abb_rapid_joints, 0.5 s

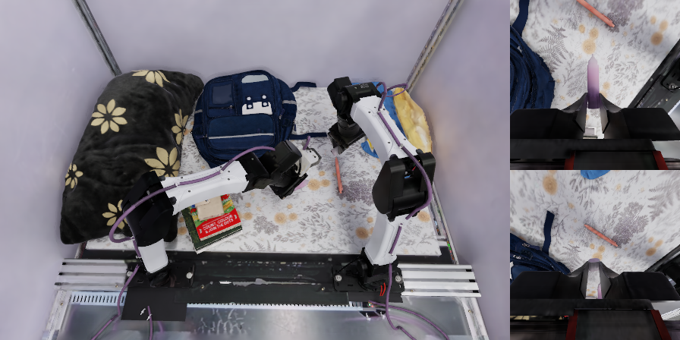R joints 14 108 102 -77 18 70, 365 -238 155, 19 -28 -94, -84 -54 -1, 23. L joints -58 102 80 -29 2 -2, 237 -77 123, 32 -54 -78, -84 -54 2, 23. Camera -186 4 946, 51 2 -86, 2 -100 -2
T_ROB_R: MoveAbsJ [13.7,107.9,101.9,-77.4,18.4,70.4], vmax, fine, tool0;
T_ROB_R: g_MoveTo 22.6;
T_ROB_L: MoveAbsJ [-57.7,102.1,80.0,-29.3,2.5,-2.3], vmax, fine, tool0;
T_ROB_L: g_MoveTo 23.1;

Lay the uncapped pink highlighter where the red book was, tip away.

T_ROB_R: MoveAbsJ [13.4,108.1,102.7,-76.5,19.9,70.6], vmax, fine, tool0;
T_ROB_R: g_MoveTo 0.0;
T_ROB_L: MoveAbsJ [-57.8,101.6,77.8,-32.2,2.0,-2.6], vmax, fine, tool0;
T_ROB_L: g_MoveTo 0.0;
